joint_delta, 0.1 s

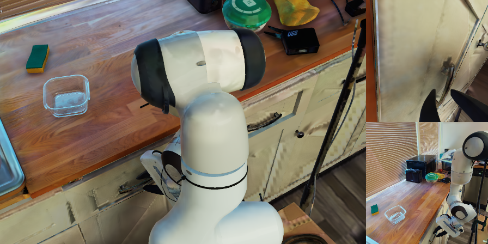R joints -15 17 1 -161 133 132 -38, 363 14 61, 62 43 -66, -62 -25 -75, 32. Camera -287 216 1212, 55 -28 -79, -45 -89 0

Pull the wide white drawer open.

R503537500518509481476499
